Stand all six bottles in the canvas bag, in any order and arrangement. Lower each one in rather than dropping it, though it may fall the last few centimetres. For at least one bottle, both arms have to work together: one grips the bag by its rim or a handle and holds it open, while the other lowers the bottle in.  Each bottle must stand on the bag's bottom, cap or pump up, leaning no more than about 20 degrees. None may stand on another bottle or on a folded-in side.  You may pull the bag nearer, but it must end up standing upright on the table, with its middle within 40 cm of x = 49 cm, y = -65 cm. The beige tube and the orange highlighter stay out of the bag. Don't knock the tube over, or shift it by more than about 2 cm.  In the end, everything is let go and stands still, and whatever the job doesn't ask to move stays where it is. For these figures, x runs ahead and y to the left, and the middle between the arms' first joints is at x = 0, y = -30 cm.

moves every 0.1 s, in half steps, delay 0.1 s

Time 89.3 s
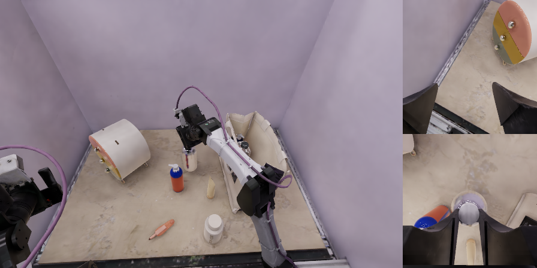C545 R486657391463574556583499556030 L384628317454542578586500551087

R521334493534508525490
R519342493534506525490
R510354501534504525490
R525340488534506525490
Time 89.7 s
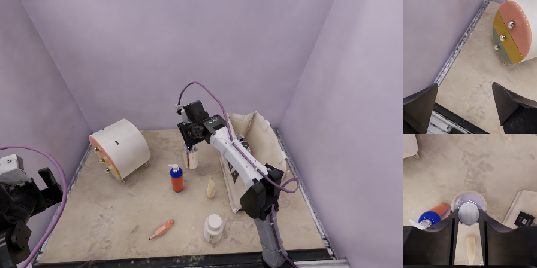C545 R488648389462571560584499554030 L384628317454542578586500551087

R544326471534510525490
R542340475532510522490
R535354483533510520490
R544342477534512523490
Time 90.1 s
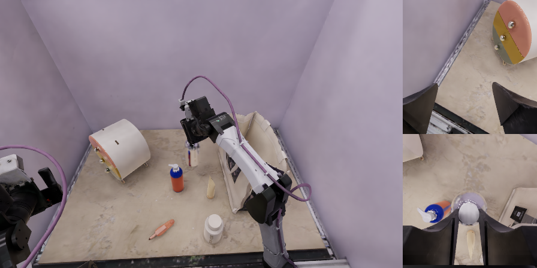C545 R492638384462567563585499553030 L384628317454542578586500551087

R557338466534514523490
R550358472531512520490
R563338458534514523490
R548356475534512523490
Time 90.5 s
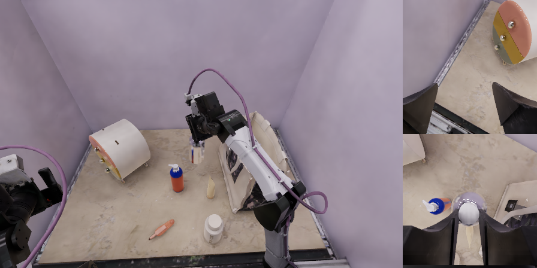C545 R497629379463564567587499550030 L384628317454542578586500551087

R556346470536514523490
R567334463540516525490
R556354472536514523490
R569334465540518525490
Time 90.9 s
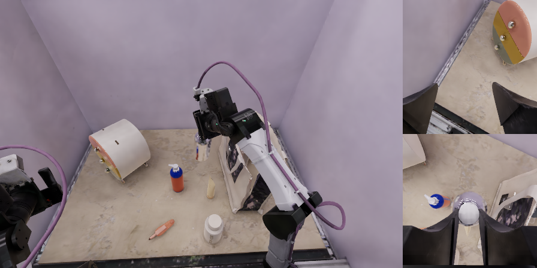C545 R504619374464560571589498546030 L384628317454542578586500551087

R552350476540514523490
R562336468542516525490
R550354478540512525490
R571338465542516525490
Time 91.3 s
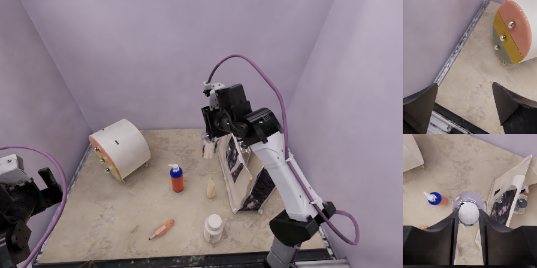C545 R511611370466556575591498542030 L384628317454542578586500551087

R560356474540514525490
R577342461544518525490
R560360470542514523490
R569362465541516521490
